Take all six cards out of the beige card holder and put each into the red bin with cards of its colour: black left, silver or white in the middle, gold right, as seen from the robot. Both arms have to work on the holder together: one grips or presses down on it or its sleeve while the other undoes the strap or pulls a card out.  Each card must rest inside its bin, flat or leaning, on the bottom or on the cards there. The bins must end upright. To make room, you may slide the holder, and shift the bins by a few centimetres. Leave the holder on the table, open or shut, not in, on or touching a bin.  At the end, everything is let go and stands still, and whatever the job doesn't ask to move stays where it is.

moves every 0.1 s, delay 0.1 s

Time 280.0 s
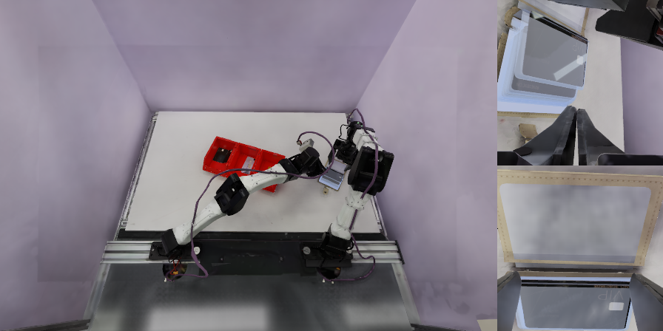C559 R609736392507599514588501452070 L587722379574550545559420490000

L504489496500501497500
L504489497500501497500
L504489497500501497500
L504490498500501497500
L503491499
L501493500
L501495500
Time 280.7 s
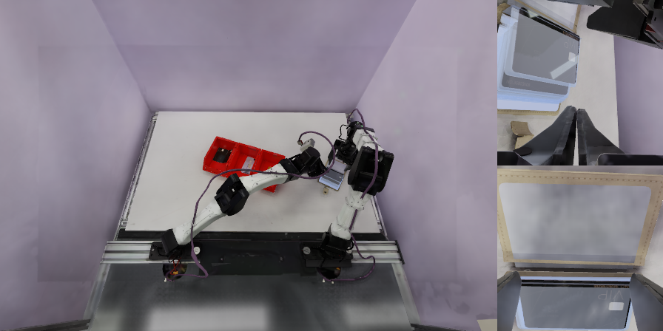C559 R609736392507599514588501452070 L588721378575548544558419490000

L500497501
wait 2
L499502501
L499502501
L499502500
L499502500
L499502501
L499503500
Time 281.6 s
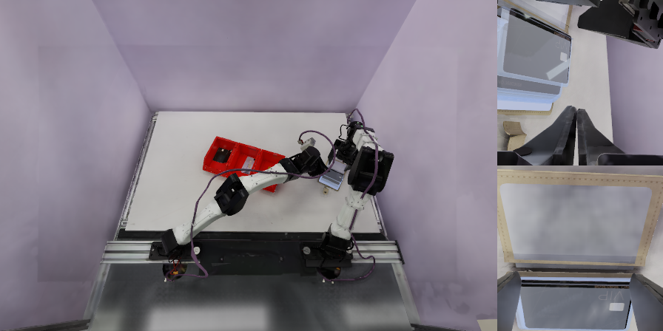C559 R609736392507599515588501452070 L589719378576547544556418490000

L499503500
L499503500
L499503500
L499503500
L499503500
L499503500
L499503500
L499503500
L499502500
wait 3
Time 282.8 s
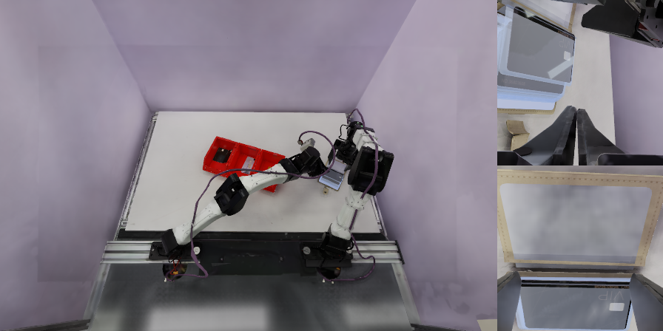C559 R609736392507599515588501452070 L589720378576548544557418490000

hold
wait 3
R500503500
R500507500
R500510500
R500511500
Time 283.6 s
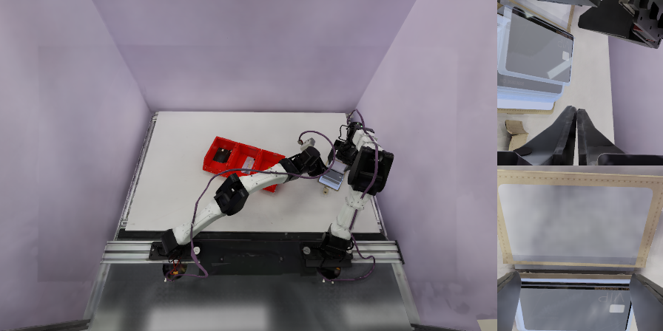C559 R609737392507599514588501452070 L589719378576548544557418490000

R501509501
R501507502
R500505500
R498504497
R497505494
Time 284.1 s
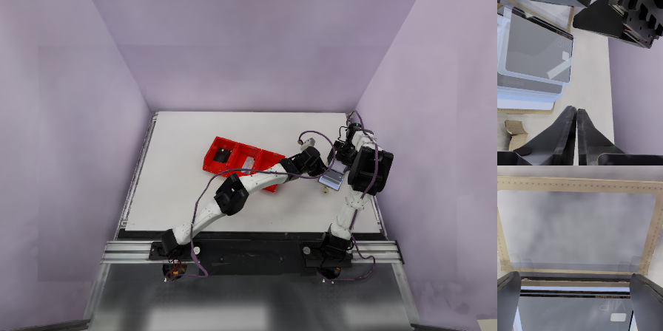C559 R609738392507599515588501452070 L589719378576548544557418490000

R496502493
R497499494
R496496494
R495493494501499499500
R495492494501497499500
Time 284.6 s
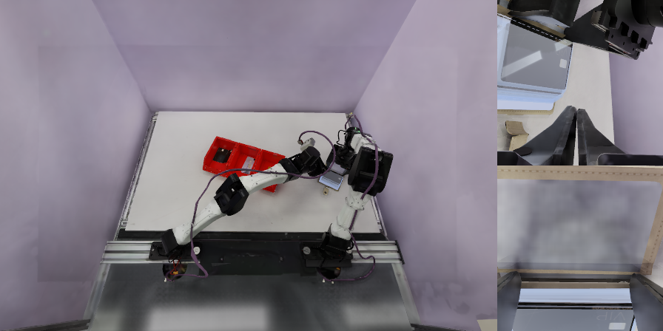C559 R608741388506599513588501452070 L589719378576548544557418490000

R494493493501496499500
R493494491501495499500
R492495489500494499500
R491495489500494500500
R490495490500493500500
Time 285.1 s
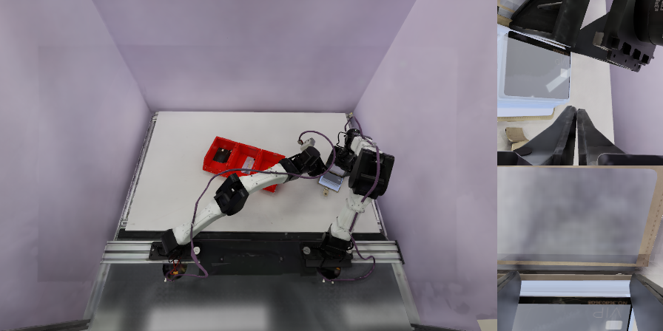C559 R607740385507599515588501453070 L589719378576547544557418490000

R489496490500493500500
R489496489499493500500
R489497488499493500500
R491497492499494500500
R492497494499495500500
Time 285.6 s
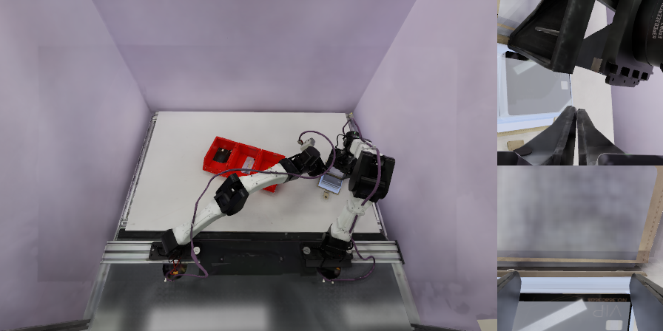C559 R605740382507599515590501457070 L589719378576547544557418490000

R494496497499496500500
R494497498499496500500
R495496500499496500500
R496495502499497500500
R497491501499497500509
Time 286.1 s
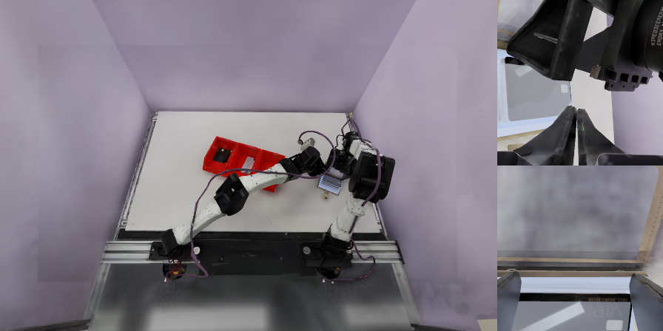C559 R604740381506599515591501459070 L589719378576547544557418490000

R497487499499498500509
R497483498499498500516
R497479497499498500510
R497481499500498500507
R498484501
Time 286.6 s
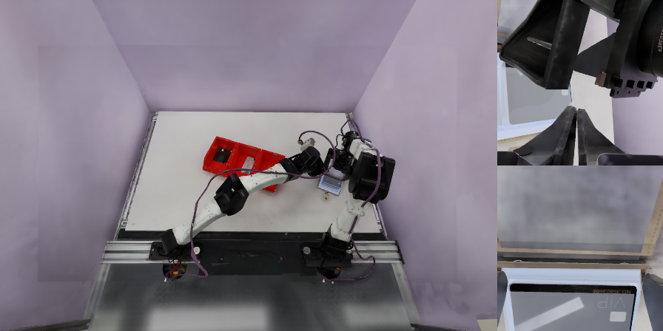C559 R604738380505599514591501460088 L589719378576547544557418490000

R499488503
R499491504
R499491505
R499491505
R499492505
